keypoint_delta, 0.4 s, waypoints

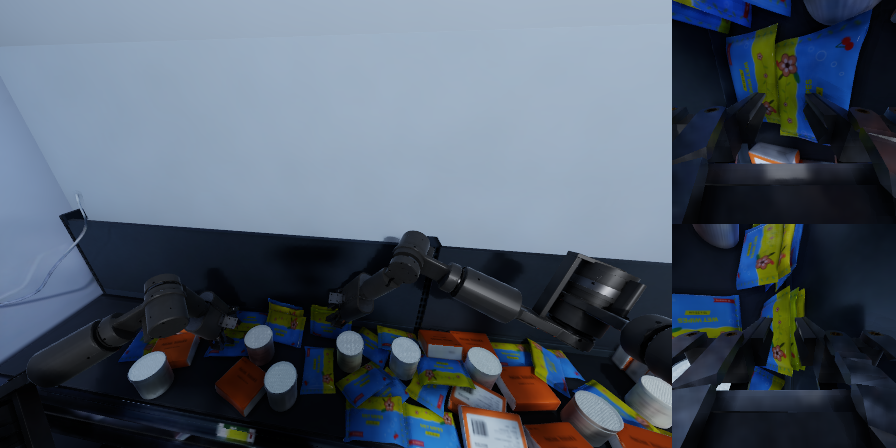R -9 543 500, -42 80 43, 12 -42 90, 25. L -317 616 491, 6 90 42, -12 43 -90, 43. Base. Camera 653, 0 44 90, 100 -1 0

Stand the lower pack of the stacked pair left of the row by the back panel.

R501493499500503497500498505 L499500499501502496502498504 B500500500
